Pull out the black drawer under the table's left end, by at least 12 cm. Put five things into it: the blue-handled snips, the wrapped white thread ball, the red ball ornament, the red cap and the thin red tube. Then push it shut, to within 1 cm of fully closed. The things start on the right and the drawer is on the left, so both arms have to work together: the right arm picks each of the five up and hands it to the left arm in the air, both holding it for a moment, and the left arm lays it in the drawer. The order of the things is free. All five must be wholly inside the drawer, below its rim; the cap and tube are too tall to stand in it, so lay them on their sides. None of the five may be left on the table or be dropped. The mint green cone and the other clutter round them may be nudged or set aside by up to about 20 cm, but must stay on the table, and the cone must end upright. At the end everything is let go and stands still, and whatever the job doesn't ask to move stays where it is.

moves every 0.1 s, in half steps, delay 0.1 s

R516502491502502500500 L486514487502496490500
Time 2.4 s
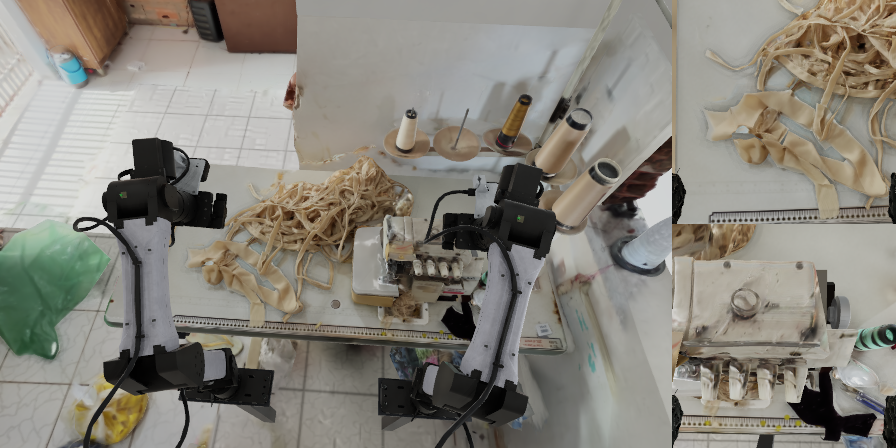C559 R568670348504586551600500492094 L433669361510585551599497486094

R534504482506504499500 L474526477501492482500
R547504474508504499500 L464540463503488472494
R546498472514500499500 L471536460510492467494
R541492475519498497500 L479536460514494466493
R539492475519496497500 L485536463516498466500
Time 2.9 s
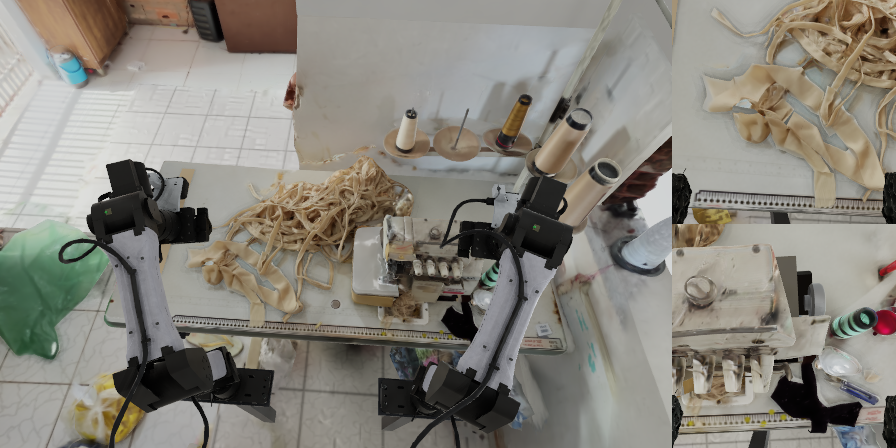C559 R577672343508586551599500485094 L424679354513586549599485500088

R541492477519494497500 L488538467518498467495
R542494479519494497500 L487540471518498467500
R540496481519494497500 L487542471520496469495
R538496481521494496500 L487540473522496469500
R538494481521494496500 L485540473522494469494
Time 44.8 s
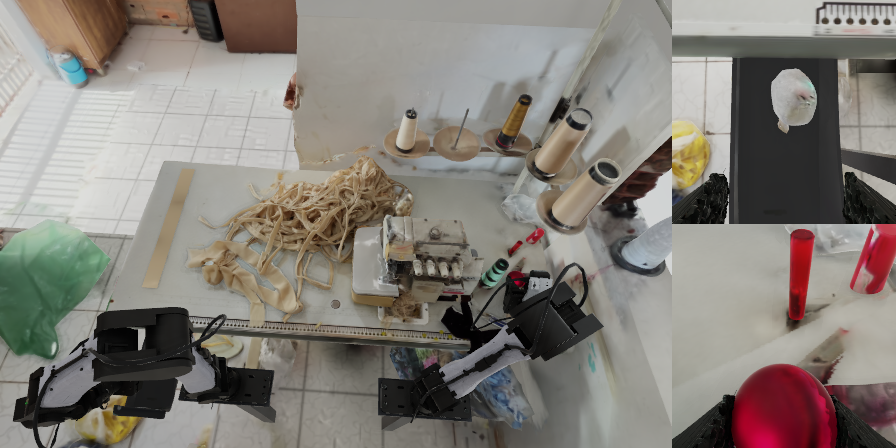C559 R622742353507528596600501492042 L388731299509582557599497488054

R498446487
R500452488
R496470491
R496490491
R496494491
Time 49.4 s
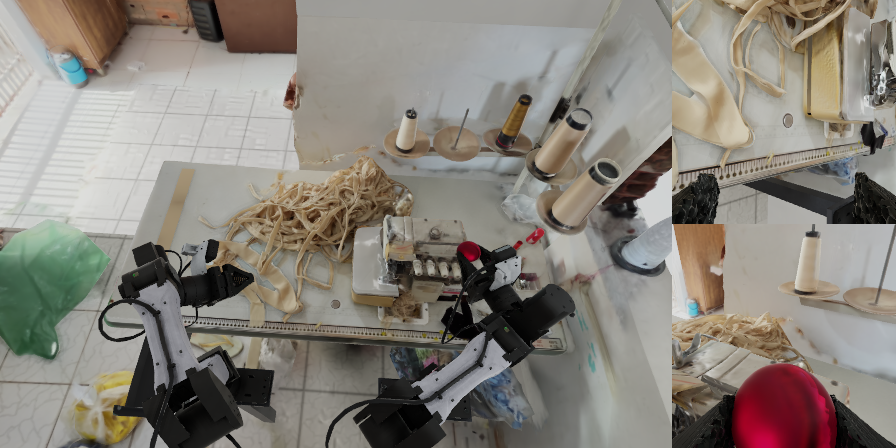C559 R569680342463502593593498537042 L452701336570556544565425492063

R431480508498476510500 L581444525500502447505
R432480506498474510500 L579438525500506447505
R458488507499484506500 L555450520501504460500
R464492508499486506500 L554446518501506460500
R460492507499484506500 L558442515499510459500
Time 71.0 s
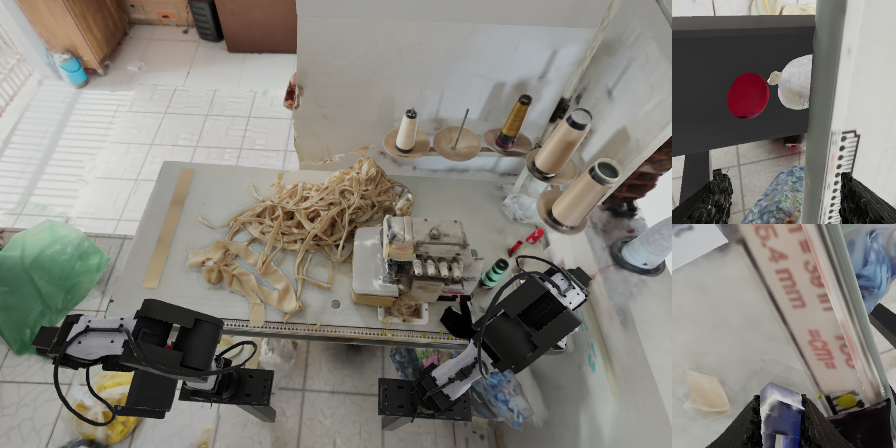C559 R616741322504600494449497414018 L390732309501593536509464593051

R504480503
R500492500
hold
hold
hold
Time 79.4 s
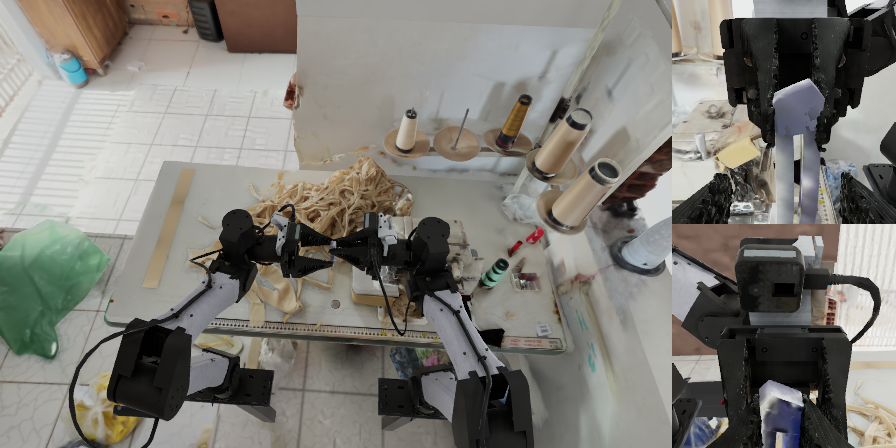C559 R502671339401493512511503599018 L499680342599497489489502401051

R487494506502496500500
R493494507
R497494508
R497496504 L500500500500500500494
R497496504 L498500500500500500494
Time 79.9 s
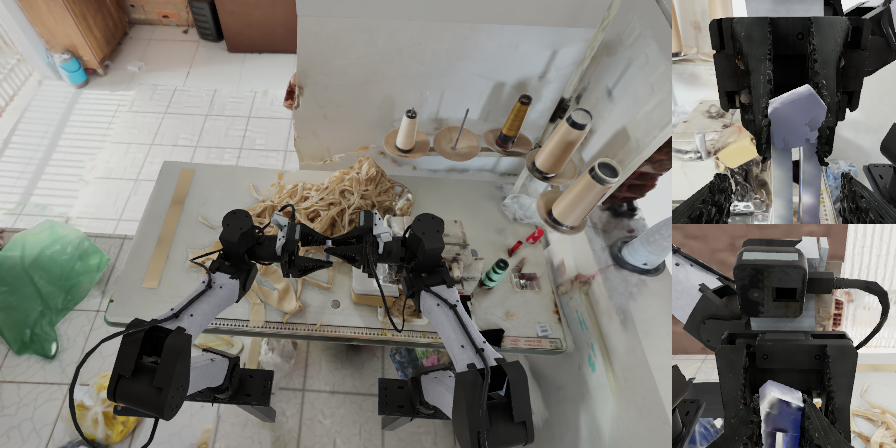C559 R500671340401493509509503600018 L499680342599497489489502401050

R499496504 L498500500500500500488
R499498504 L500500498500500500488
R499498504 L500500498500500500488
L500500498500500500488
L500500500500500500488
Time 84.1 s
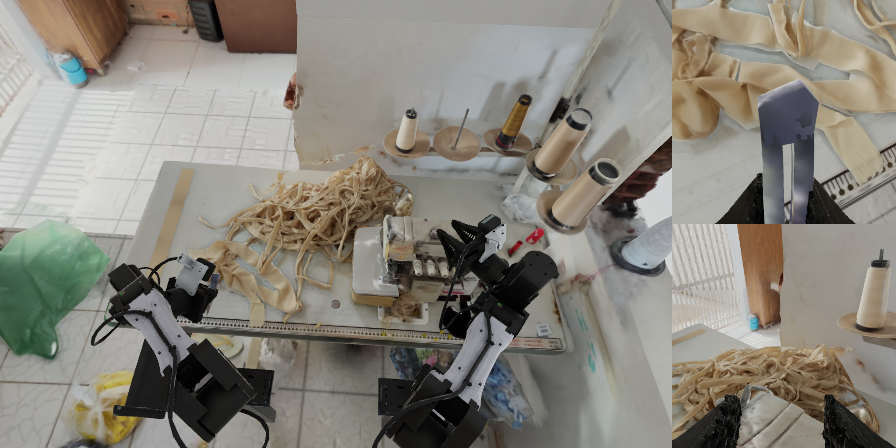C559 R561673352445497583583508555040 L428720336542576550584488448018

R571522503496520501500 L447530446472488509490
R571524503496518501500 L447530444474488509490
R573524501496518501500 L447530444474490509490
R571524501496518499500 L447530444476490510490
R569526499496518497500 L445528443476490510490
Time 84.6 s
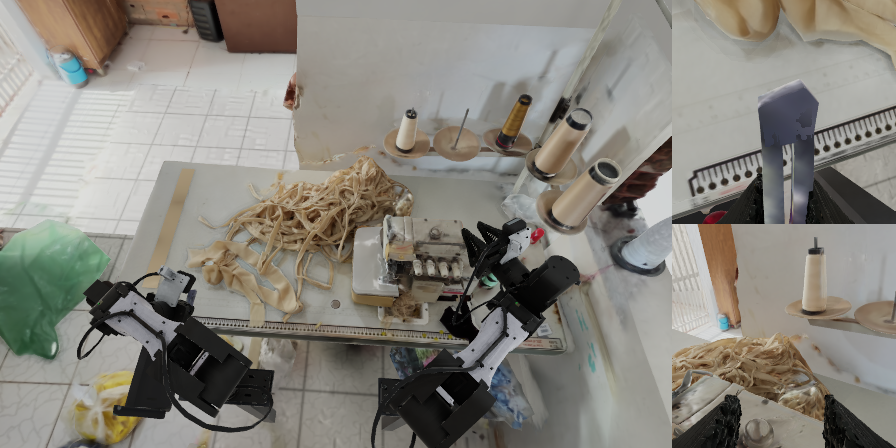C559 R575677353457499590590509543040 L413726327528587541591490460018

R569528499496516497500 L441528444477488512490
R571534499496516499500 L441526444479488512490
R569538499496516501500 L441528442479488512490
R568540496496516501500 L442528440479488514490
R568536496497516495500 L442528439479488514490
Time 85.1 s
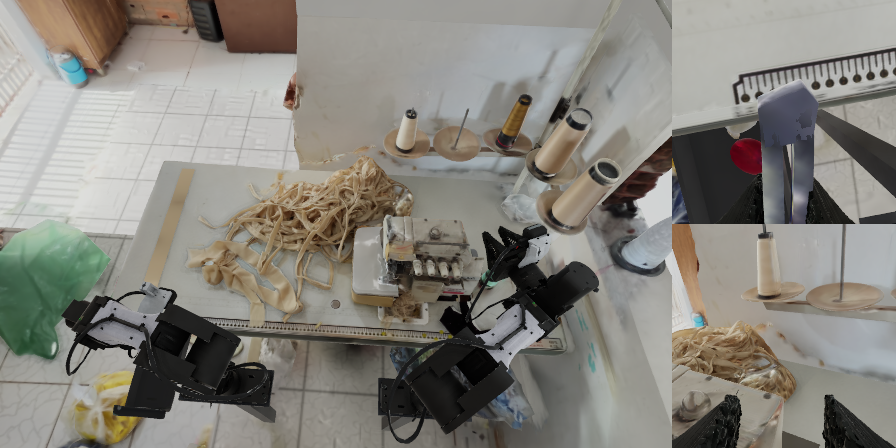C559 R588683354466501594594511534040 L401732316515594531596494472018

R570536497498516491500 L445528435479488514490
R570538497498516491500 L450530432477486512490
R568546496497518493500 L455536433477486512490
R568550496497518493500 L459544434478486510490
R568550496496518491500 L472562444482488507490
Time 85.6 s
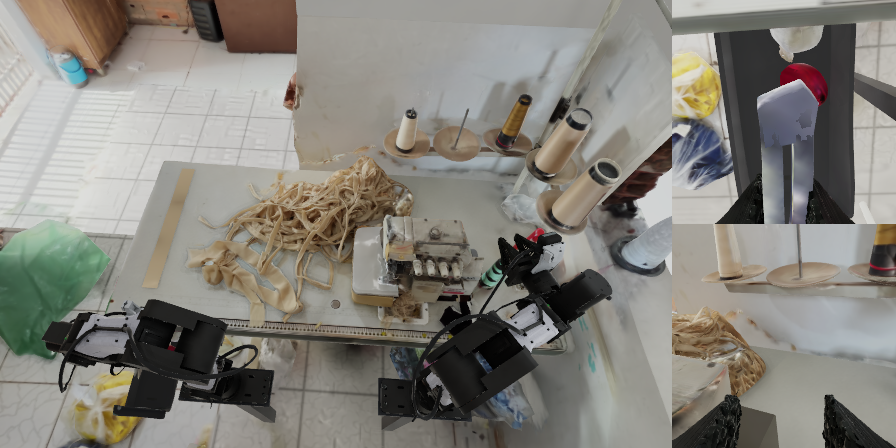C559 R599690354474504596596511526040 L388737304500598518599503484018

R568552496496516491500 L484580452486490501490
R566552496496516491500 L500590469490496498490
R564556495496516491500 L503590482
R560558495496516491500 L506562491
R560560495496516489500 L507536493
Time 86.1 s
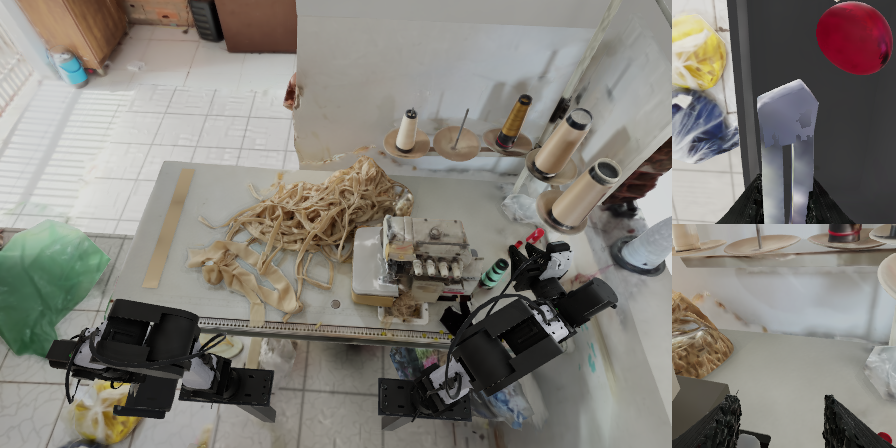C559 R609700354481507598598510518040 L383751298497599510599504489018

R558560494494514489500 L509516496
R558562494494514489500 L519512495
R554562494494514489500 L527514495500500490490
R550568493494514489500 L531514496500500490490
R546566494494514489500 L529532495500500490490
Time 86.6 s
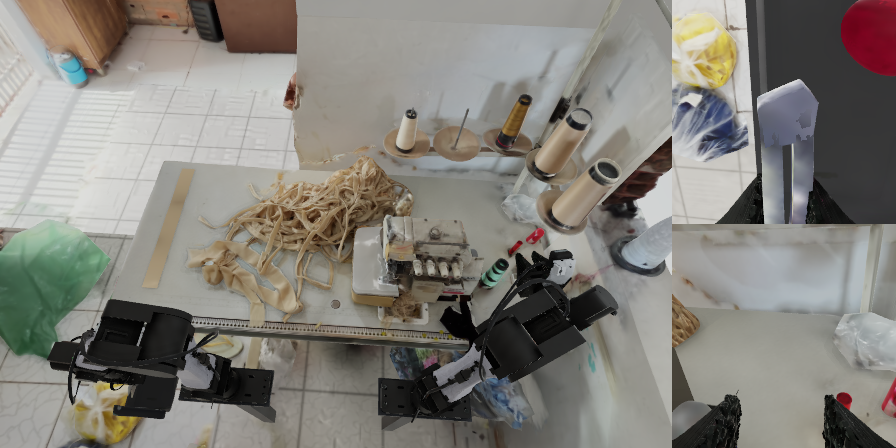C559 R617712355487512598599508512040 L381752297493599510599508489018

R544564494494514489500 L521548498500500490490
R540554495494512489500 L509552498
R536548494494512491500 L494548499
R530536493496510491500 L488534500
R524530492497508493500 L487524502501500506490
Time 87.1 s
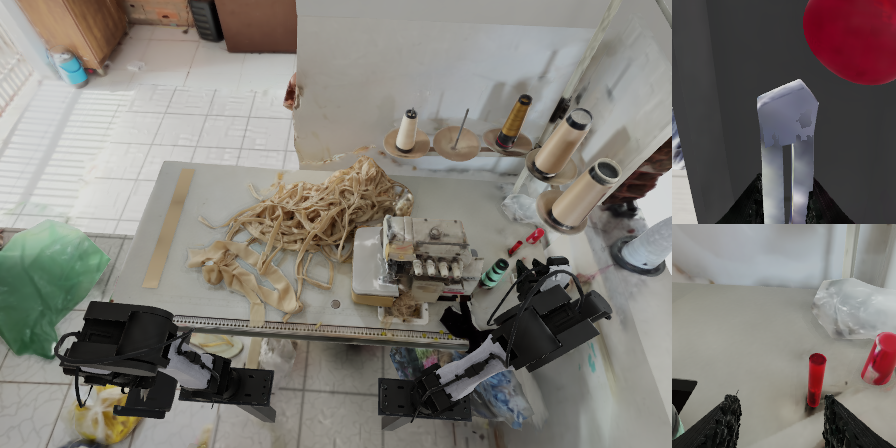C559 R622722356492516598600505507040 L384761297500600510599501489018

R520526491497508495500 L490518500
R518524491497506495500 L494516501
R516524491496506497500 L498518500
R516526491496506497500 L500518500
R516528491496508499500 L500518500
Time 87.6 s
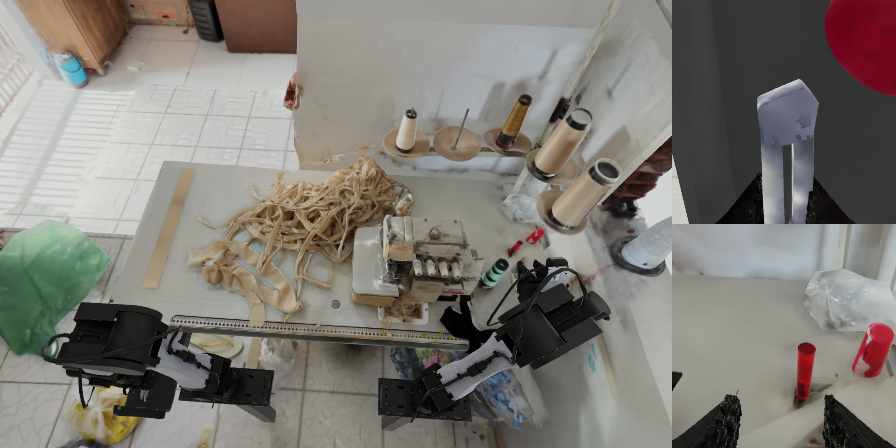C559 R623725356494517598600503506040 L383765297497599510599504489018

R514528490496508499500 L500518498
R514528490496506499500 L500518498
R512528490496506499500 L500518498
R512530490496506499500 L500518498
R514528492496506499500 L500518498
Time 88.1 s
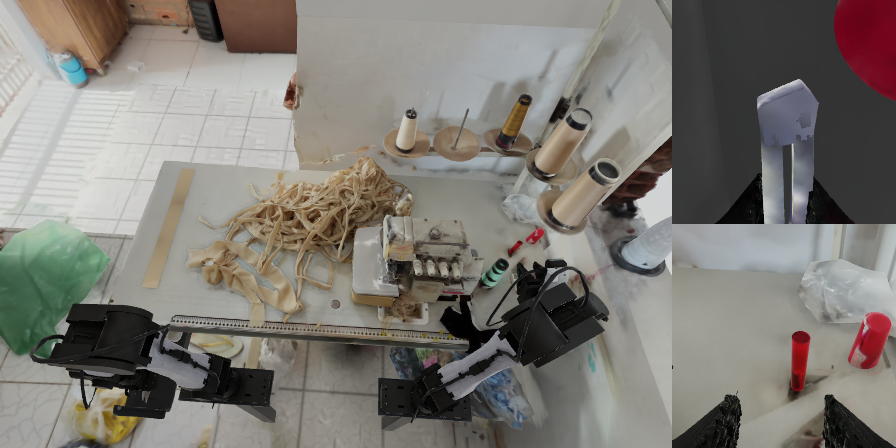C559 R624727356495518598600502504040 L382768297497599510599504489018

R512524492496506499500 L502514498
R510520492 L504508501
R508516491 L504504501
R508516491 L504504499
R508516491 L506504499
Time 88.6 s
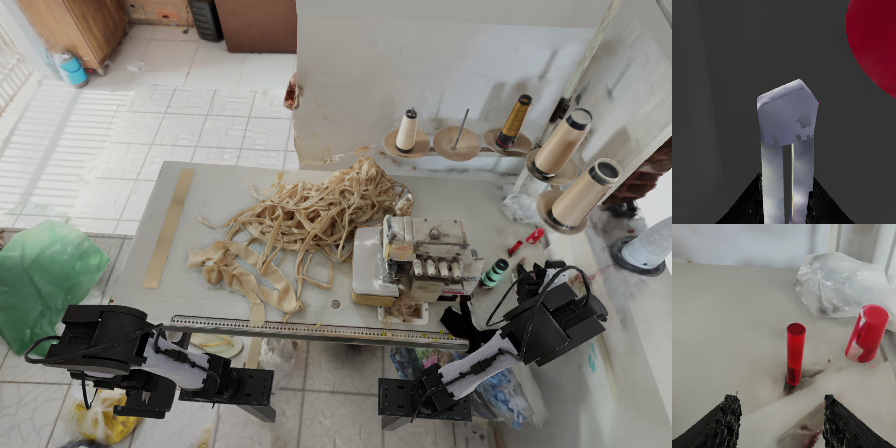C559 R625729356496519598600502503040 L382770297496599510599505489018

R506516491 L506504499
R506514491 L506502499
R505508493 L504502499
R501506494 L504502501
R499504496
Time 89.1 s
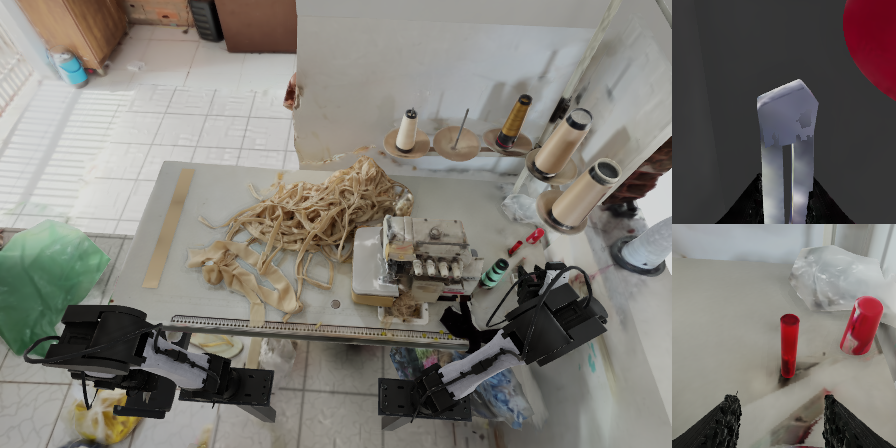C559 R626730355498520598600501502040 L382770297497599510599505489018

R496504497
R496504497
R496504499
R496504499
R496504499
R496502499
R496502499
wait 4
R500504524506500499500 L500498500500500500514
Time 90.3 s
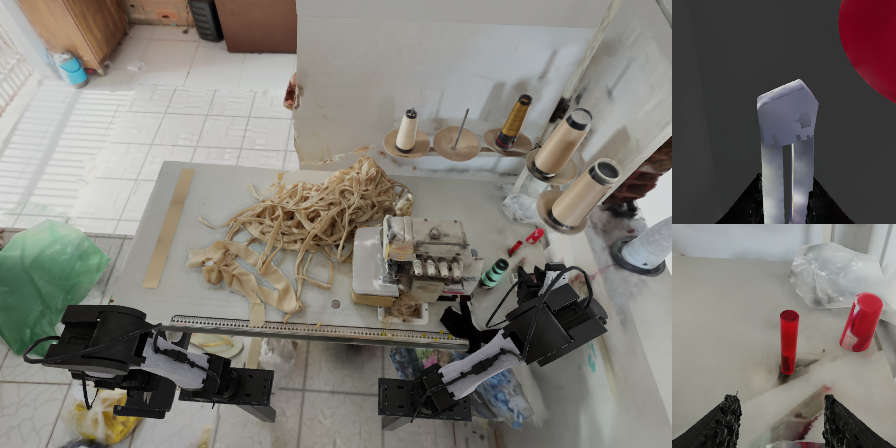C559 R626731355498520598600501502040 L383770296497599510599504489018

R501508549512500500500
R504512568514500501500 L500490498500500500506
R503502584516500501500 L502482498
R513482572515502495500 L502466498
R522468557514504492500 L502450498
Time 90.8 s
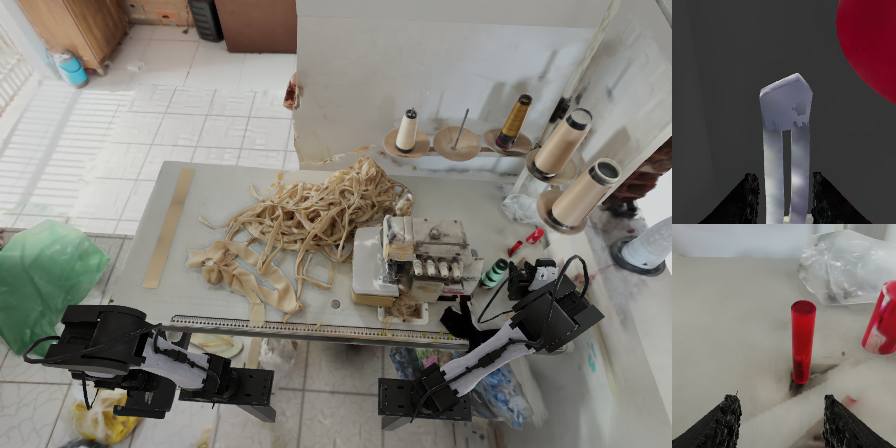C559 R624737364496516599600505503040 L383770296497599510599504489027

R523468539512504492500 L503428496
R519476532507504495500 L503416496
R513486531505502497500 L505404497
R508488532 L505398497
R510488532 L511396496
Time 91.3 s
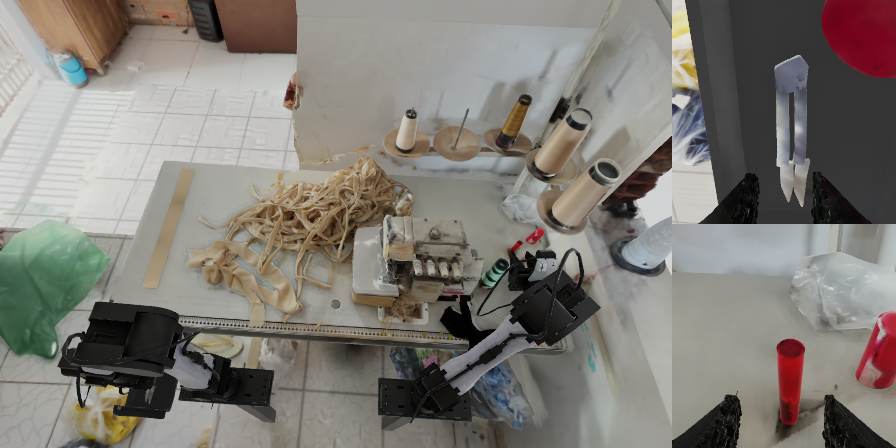C559 R626735368498513599600503502040 L383757296495599510599506489027

R509488530 L517404497501500492500
R509488526 L517426497501500492500
R509488526 L519436497501500492500
R509488526 L516442499501500494500
R510488524 L508438499
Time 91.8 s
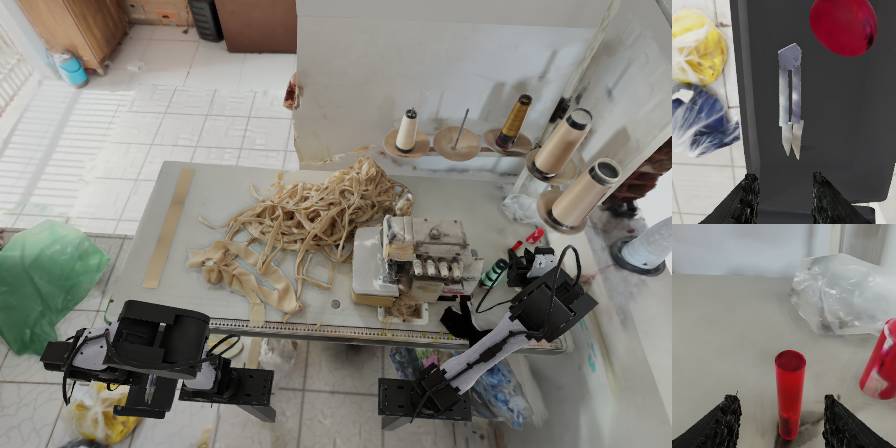C559 R626736371498513599600503502040 L384744296497600509599504489027

R508488524 L502442500
R508488522 L502448500
R508488522 L502454500
R508486522 L500456502
R508486522 L498456502
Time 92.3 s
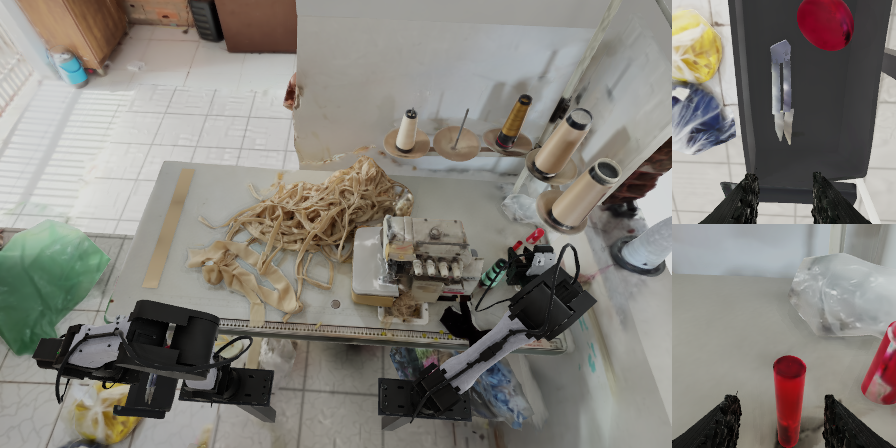C559 R626736372498513599600503502040 L385738296499600509599502489027

R508486524 L496456501
R508488522 L496456501
R507488520 L495462503
R507486518 L495468503503500505500
R507486518 L495472503503500505500
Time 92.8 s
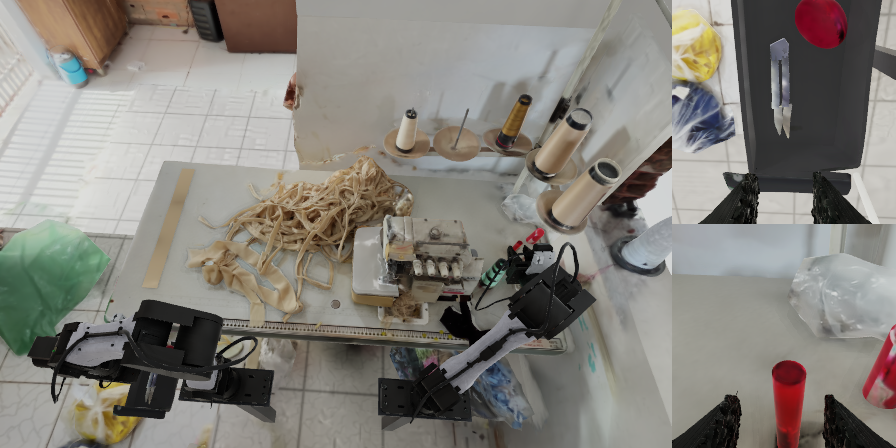C559 R626737373498513599600503502040 L386735295500600509599501489027

R507486518 L493472503503500505500
R507486518 L491472502503500507500
R505488515 L491472502503500507500
R505492507 L491478502503500507500
R504498503 L497486504
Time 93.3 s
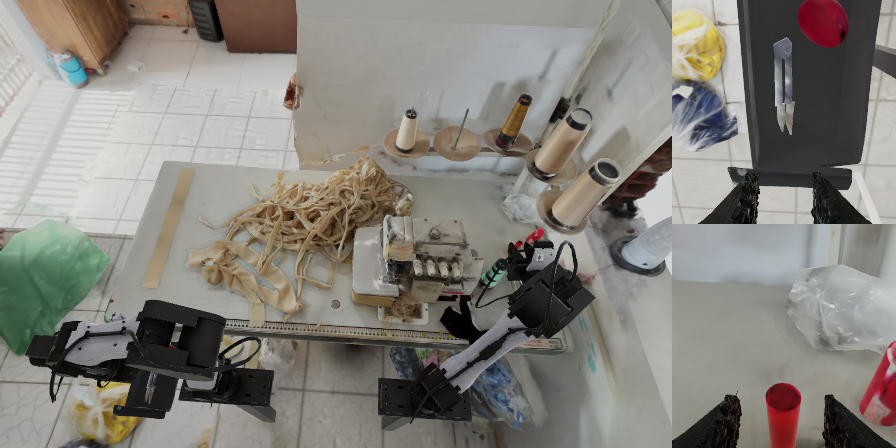C559 R626735375498511599600501502040 L385733295498600509599503489027

L502496502
hold
hold
hold
hold
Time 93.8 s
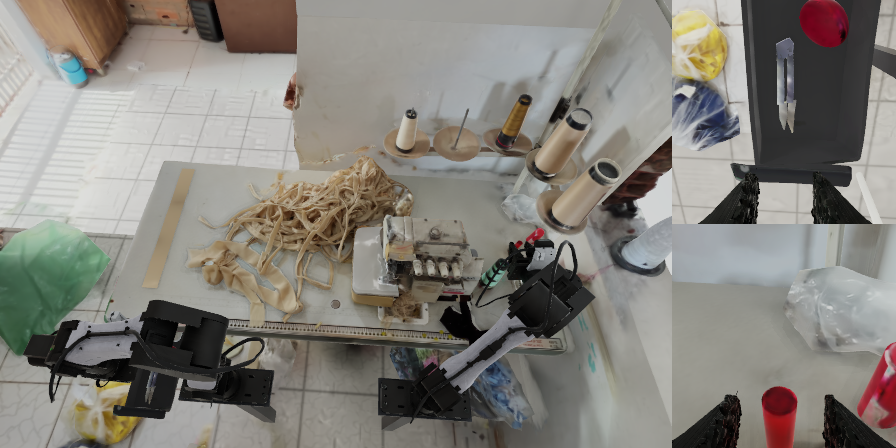C559 R627735375498511599600502501040 L385732296497600510599504489027

hold
hold
R500500500500500500460
R500500500500500500460
R500500500500500500481
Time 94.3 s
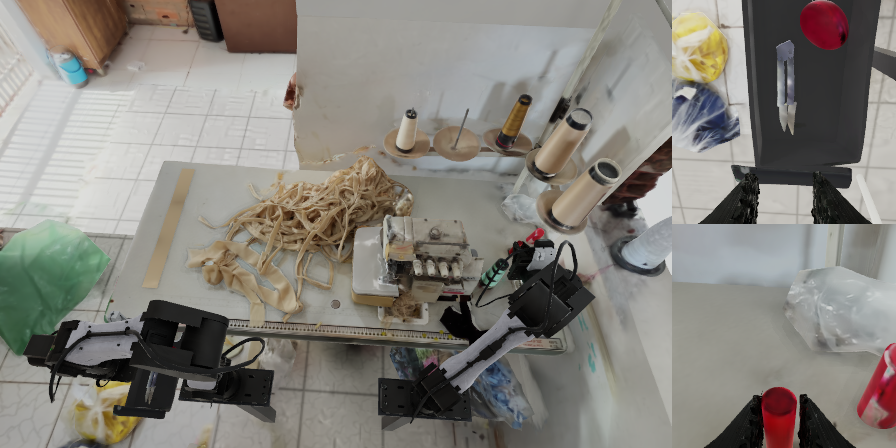C559 R627735375498511599600501501016 L385732296497599510599504489027

R500500500500500500487
R500500500500500500487
R500500500500500500487
R501490486
R501480474
R499480473
R496482477
R493482482
R490482486
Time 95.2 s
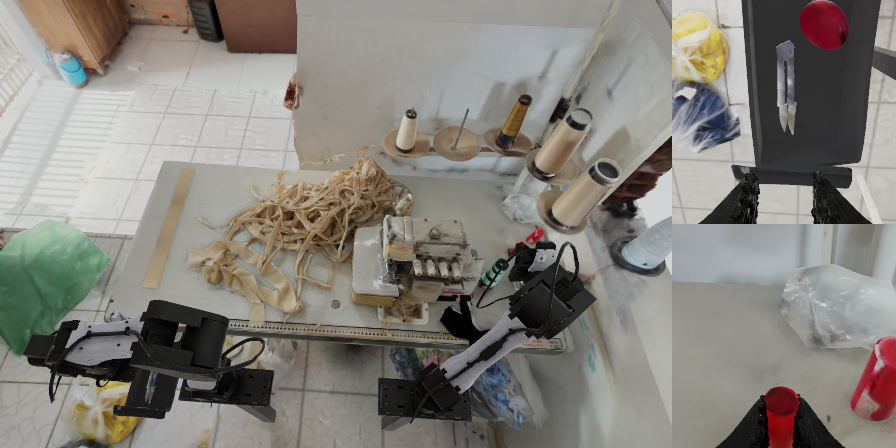C559 R628735374500511599600502500013 L385732296497599510599504489027

R488480488
R488480488
R492482490
R495490493
R495500495
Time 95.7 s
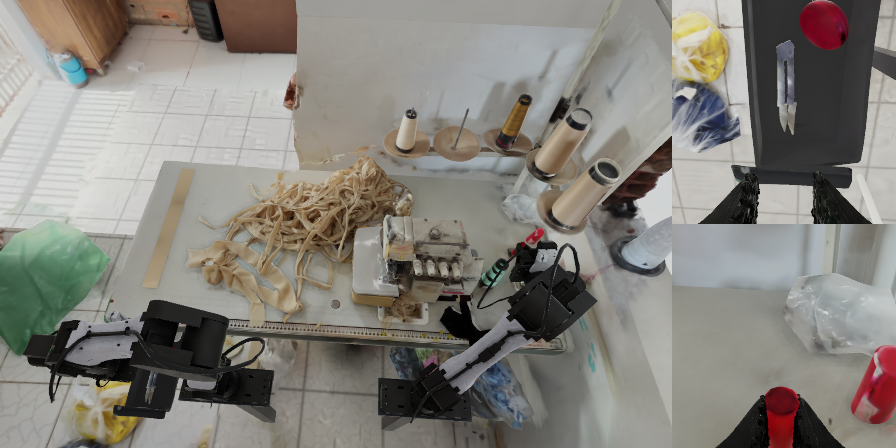C559 R627732373499511599600501501013 L385732296497599510599504489027

R494506497
R498504500
hold
hold
hold
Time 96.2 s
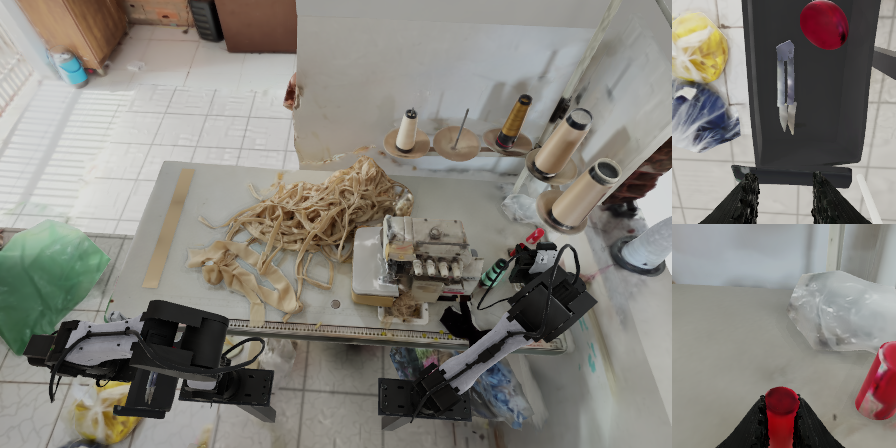C559 R626733372498511599600502502013 L385732296497599510599504489027

R502496478500500498504 L512492521505502497500
R504492456 L527484540510504492500
R502488435 L546478559515506486500
R499480429 L563474568516506481500
R486466443504492499500 L573470566518504479500
R475456457506488499500 L578470563518502477500
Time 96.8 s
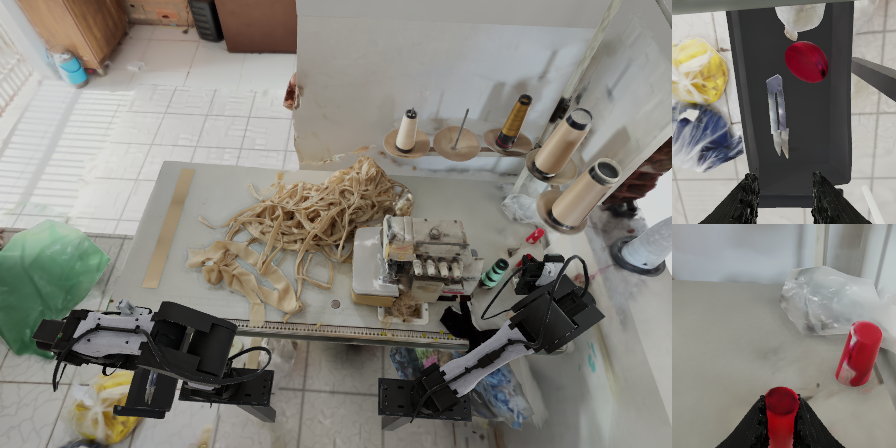C559 R628730362500511599600501500013 L390729304500599516598503482027

R463440479508482499500 L581472558519500475500
R453432491508480501500 L584474554517500473500
R460446499506482503500 L570482539513498476500
R457448504505482505500 L567484533511498476500
R451450511503482507500 L568486531511500476500
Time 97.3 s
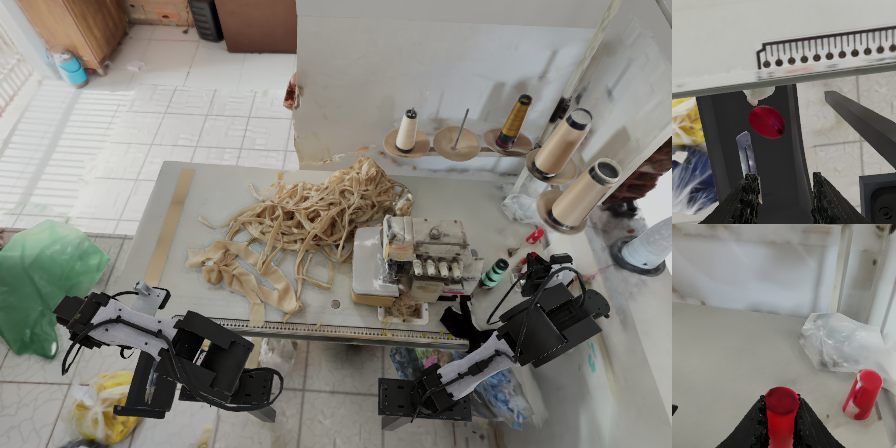C559 R623717358492505600600496508013 L400724314508596527597499476027

R449446513503482507500 L570486531513502476500
R442438518505480507500 L573486532513502476505
R438440519504480511500 L578488531513502474505
R438448517502482513500 L580492527511502472500
R434448514500482512500 L583496525512502470500
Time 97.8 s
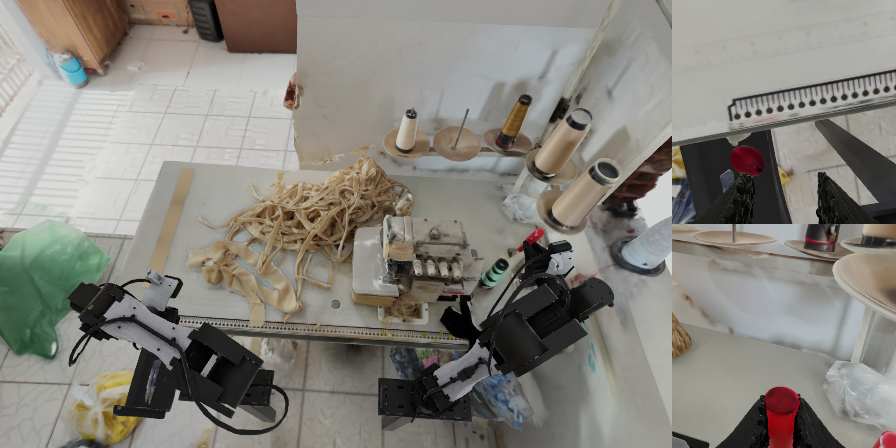C559 R615703359482500598598492518013 L408720321514593535595497470031

R432446514500482512500 L585498524512504470500
R435452512499482514500 L583498521512504470500
R433456512497482514500 L583496521514506470500
R431458510497482516500 L585494522516506468500
R437464509495484513500 L580496519514506470500
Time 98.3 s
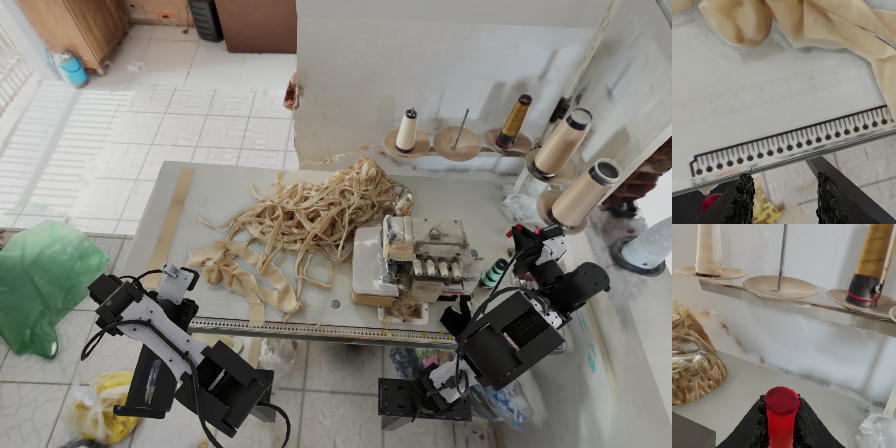C559 R603690361471497596595490529013 L419718327523587544593494462031

R436468506495484513500 L587492522516508466500
R436472506495484513500 L593490527521512465500
R432472506495484515500 L598484532525514462505
R430472505495484513500 L595480536529516463505
R430474503494484513500 L593472537532518461500
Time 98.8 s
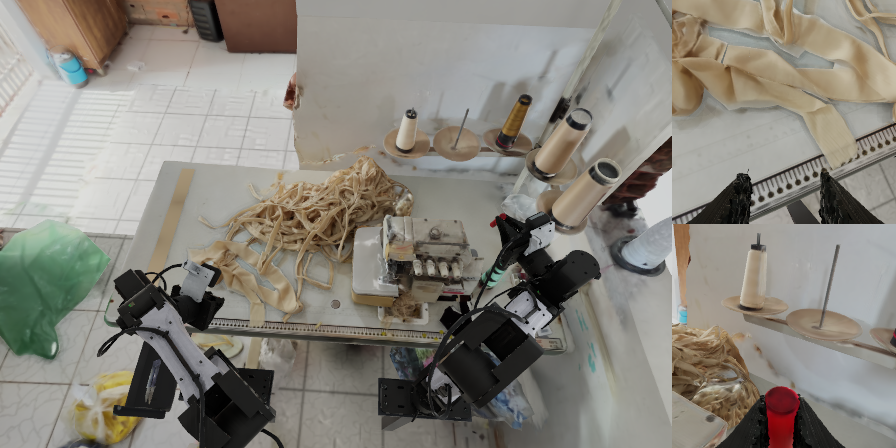C559 R591680362460495592591489539013 L435716331540576552586488451035

R431476501494482513500 L590468539534520461500
R429482499494482513500 L587462538532522459500
R429484499491482515500 L583458538532524459500
R427488497491482515500 L579454535532528459500
R427488497492482513500 L578452531530530459500
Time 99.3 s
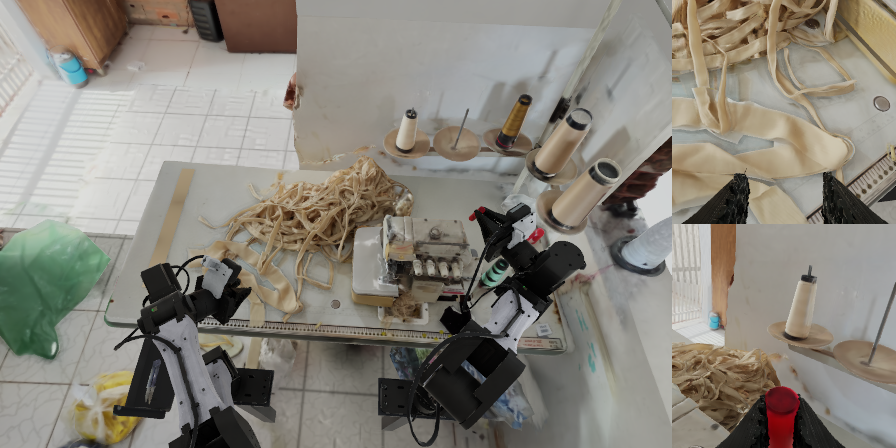C559 R575672361448493585585489551013 L452709337563553556572486432036

R426492494492482513500 L577446526530532459505
R428494493490482512500 L575440522530534461505
R426496491489482514500 L574436518528536460500
R428498491490482512500 L574434516525538462500
R427502489487480514500 L573432511525540464500
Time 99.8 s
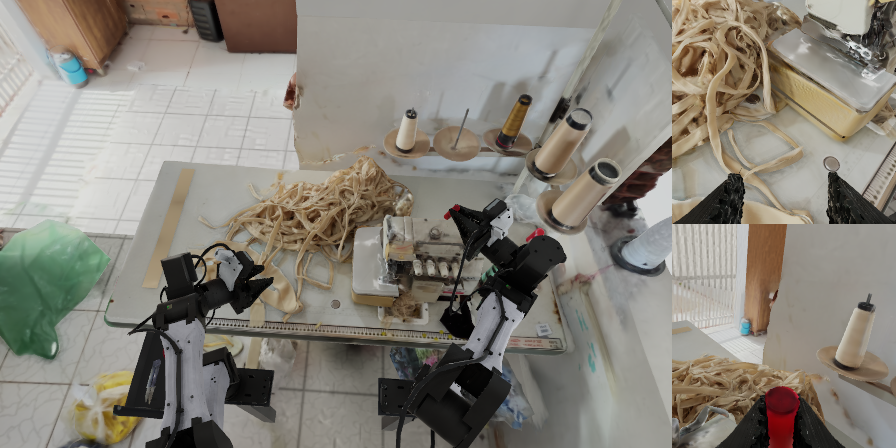C559 R562668358438492578578489562013 L464701340582531548554487417040

R429502489488480512500 L572430509523542466500
R427504487488480512500 L568432508522544469505
R427508487486480512500 L568432506522546471505
R430510485486478510500 L568432504523546474500
R432512485486478510500 L569430502525546474500
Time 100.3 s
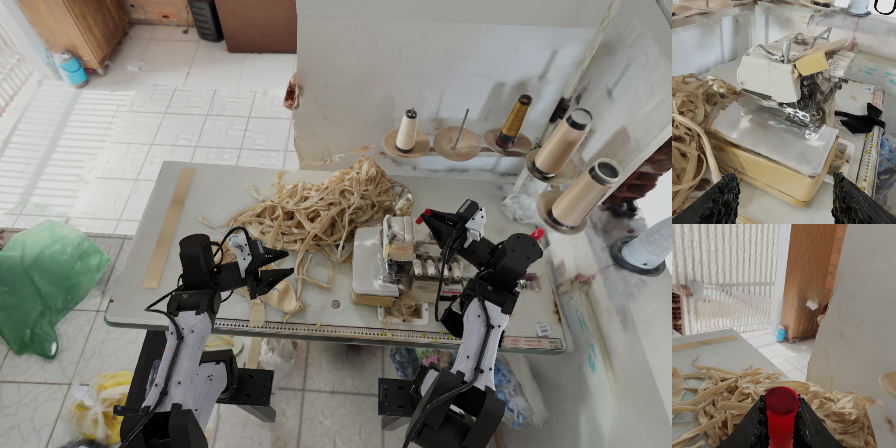C559 R546666354426491567567490573013 L478690342596510527528493404045

R432514483486478510500 L569440499522542480500
R430516481484478509500 L570452495519538483500
R431514479484476507500 L554464494514528488500
R431514479486476508500 L537466497514520492500
R431518479485476505500 L526472501511512494500
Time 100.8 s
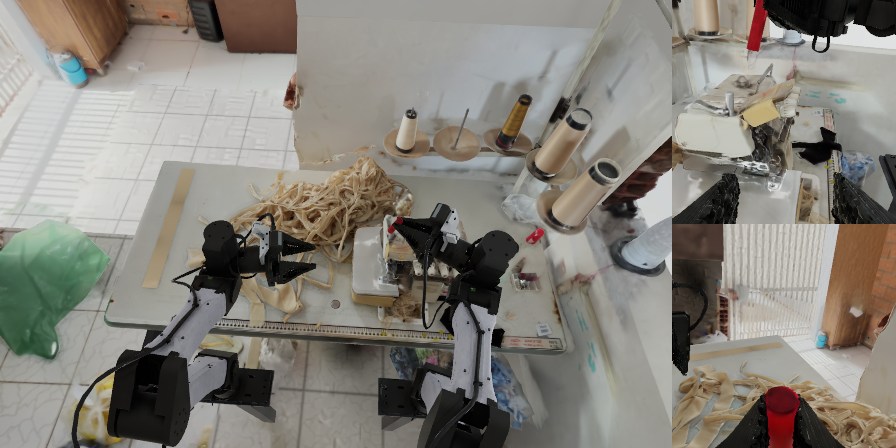C559 R532666349415491552553493585013 L490685342600499502502498400045

R431520479485476505500 L524476502507510495500
R431516477487476504500 L524484502505510497500
R433516479489476504500 L524486504502508498500
R433520479487476502500 L524486504502508498500
R434518482489476502500 L524488504502508498500
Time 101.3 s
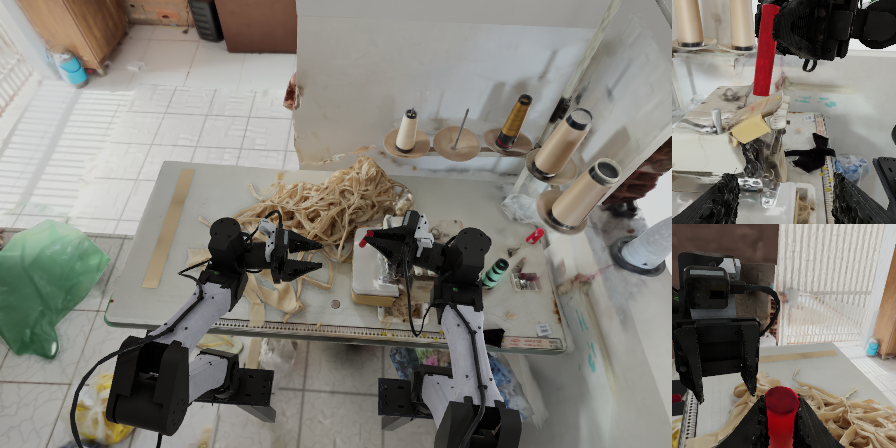C559 R516668342405492531531497595013 L494682341600498496496501400045

R441518487489478502500 L523492506500508498500
R446518494490482500500 L523492506502508498500
R465514504492490501500 L517490505502506498500
R482510511494498501500 L519488506502506498500
R495506517494504501500 L520488504502506498500
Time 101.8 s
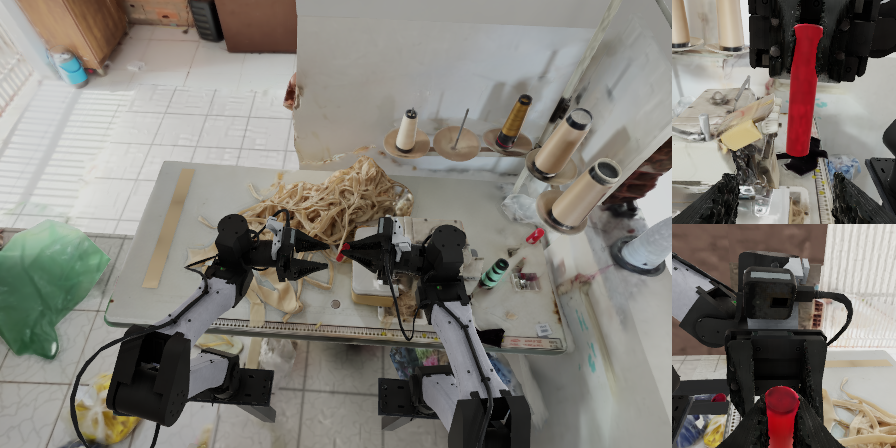C559 R508669337402493517517499599013 L497683341600498492492501400045

R497504518496506501500 L519490506
R497504518496506501500 L513492506
R497506518496504501500 L509492508
R495504517496504501500 L509492508
R492502513 L509492508
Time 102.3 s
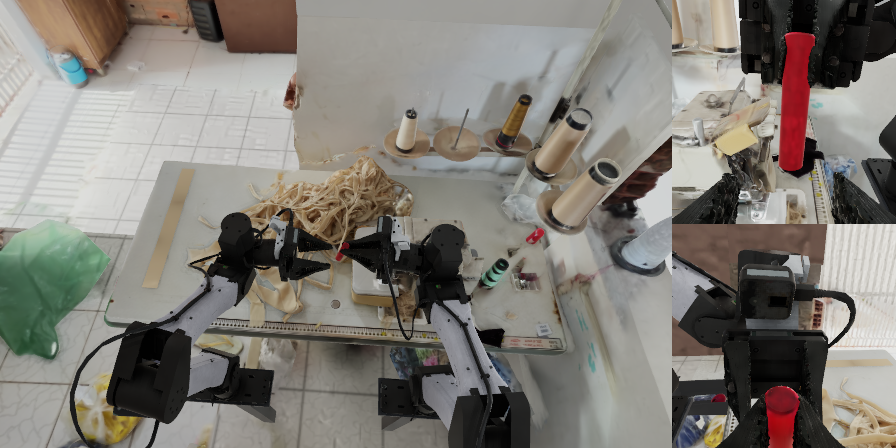C559 R507670338402493517517500598013 L498682341599498490490500401045

R488498508500500500500 L509492508
R485498503500496500500 L507494505
R485498505 L504494503
R485492503504494501500 L502496502
R485488503506494499500 L501498504
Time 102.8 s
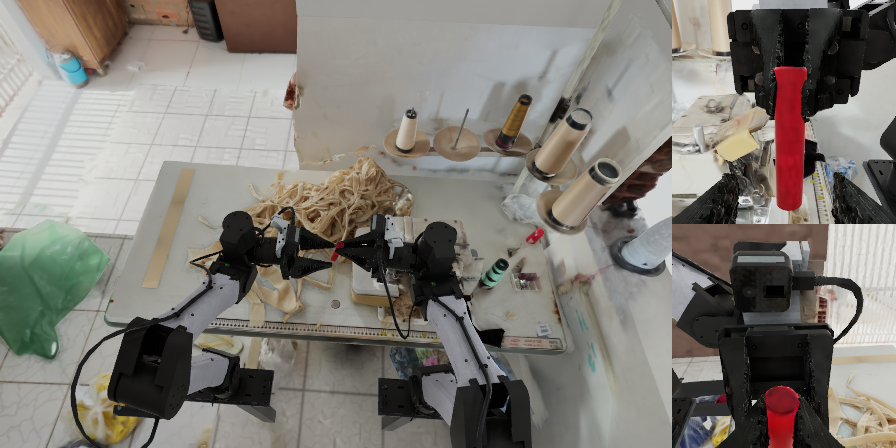C559 R505672339402493516516504599013 L499682342599497489489502401045

R485484503506494499500
R485482503506494501500
R485484503506494501500
R485488505506494501500
R483484505506494501500
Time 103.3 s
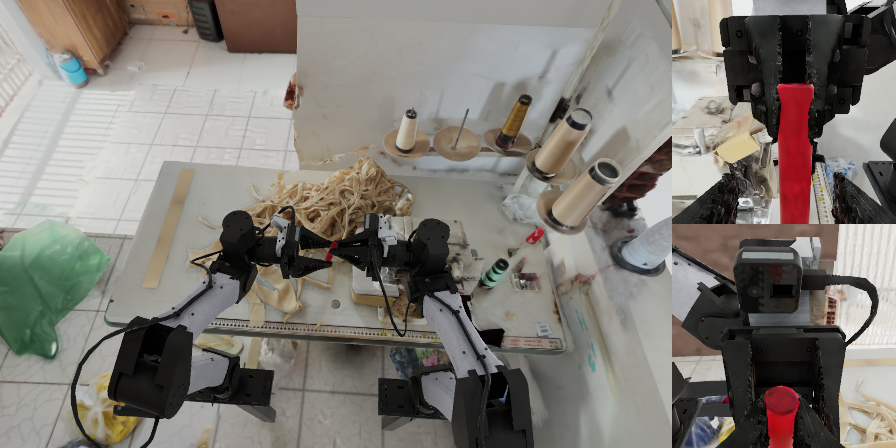C559 R502672339401493512512504599013 L499681342599497489489502401045

R483480505508494501500
R489478504508496501500
R495480505508498501500
R499482504506500501500 L500502500500500500494
R499482504 L500502500500500500494
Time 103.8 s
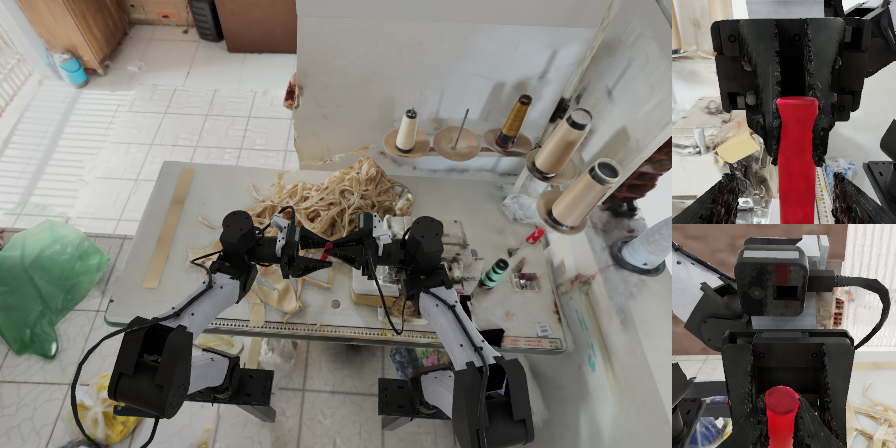C559 R500672339401493509509504600013 L499681342599497489489502401044

R499482504 L500502500500500500488
R499482504 L500500500500500500488
R499486504 L500500500500500500488
R500492502 L500500500500500500488
L500500500500500500488
